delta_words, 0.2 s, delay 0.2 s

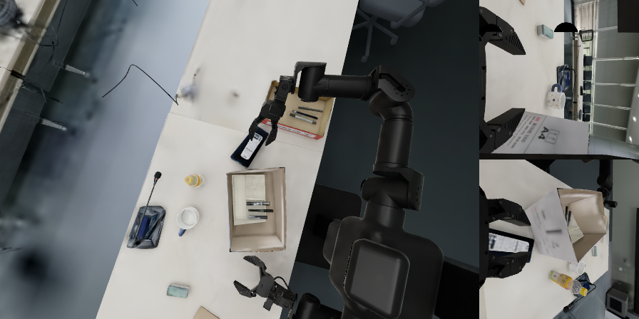R 90 854 185, -26 68 -68, -94 -3 33, 59. L -12 973 -381, -88 29 37, 38 -2 92, 108. Camera 1056, 1 99 12, 100 -1 0

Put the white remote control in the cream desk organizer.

R right 24 down 83 away 74 tipnear 7 cw 11 tipleft 1 open 2
